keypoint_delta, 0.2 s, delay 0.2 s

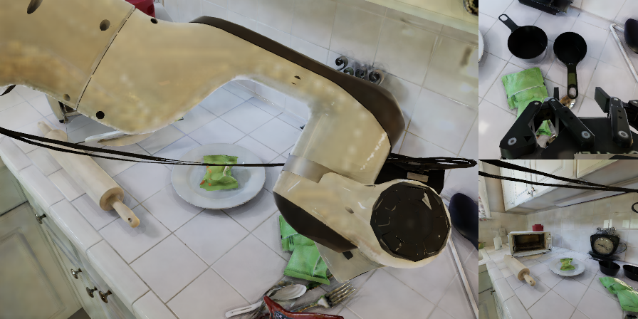R 223 553 430, 20 79 58, 95 0 -33, 60. Camera 659, 0 67 74, 100 0 0

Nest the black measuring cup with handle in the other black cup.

R510525520506501499495500502
